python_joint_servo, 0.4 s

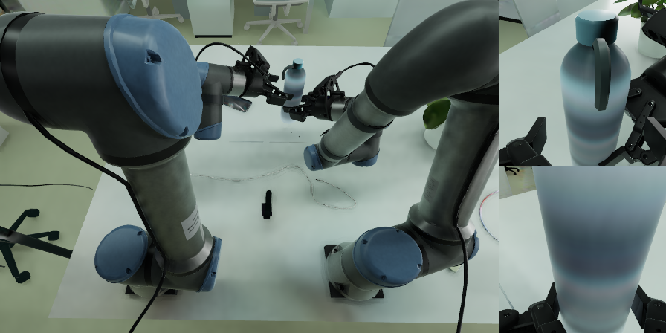R joints -74 -117 -138 45 120 -17, 519 -128 141, 57 69 -44, 77 -64 -1, 62. L joints -94 -106 -128 9 39 37, 507 -97 222, 38 -81 -44, -90 -43 1, 87. Camera -108 -1 761, 51 2 -86, 1 -100 -1
right.servo_j([-1.286, -2.046, -2.414, 0.781, 2.097, -0.303])
right.gripper.move(0.062)
left.servo_j([-1.646, -1.845, -2.237, 0.156, 0.675, 0.645])
left.gripper.move(0.087)

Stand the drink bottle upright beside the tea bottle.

right.gripper.move(0.022)
left.servo_j([-1.714, -1.943, -2.170, 0.241, 0.723, 0.574])
left.gripper.move(0.083)
